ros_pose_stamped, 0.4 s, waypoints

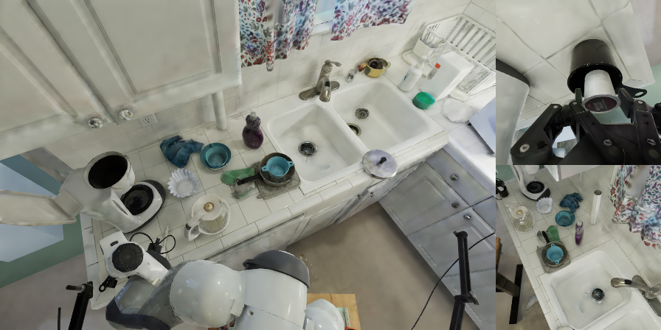R 188 602 283, 6 49 -87, -99 13 1, 48. Camera 67 134 1205, 51 2 -86, 2 -100 -1
pose: {position: {x: 0.1879, y: 0.6017, z: 0.2828}, orientation: {x: -0.635, y: 0.728, z: 0.173, w: 0.191}}
gripper: {position: 0.0475}

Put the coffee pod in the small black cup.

pose: {position: {x: 0.1899, y: 0.5998, z: 0.2688}, orientation: {x: -0.624, y: 0.735, z: 0.171, w: 0.203}}
gripper: {position: 0.0083}
